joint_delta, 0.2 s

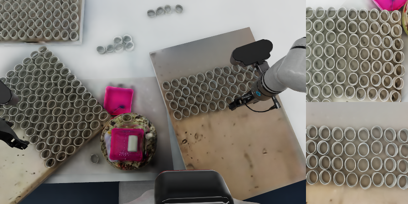R joints 52 79 -100 -98 -106 -116 218, 306 -218 187, 0 0 -100, 27 -96 0, 64. L joints -15 -54 71 95 95 119 -151, 231 430 240, 0 0 -100, -74 -68 0, 65. Camera 125 62 973, 24 -1 -97, -4 -100 0

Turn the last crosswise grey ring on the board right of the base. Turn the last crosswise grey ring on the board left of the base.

done
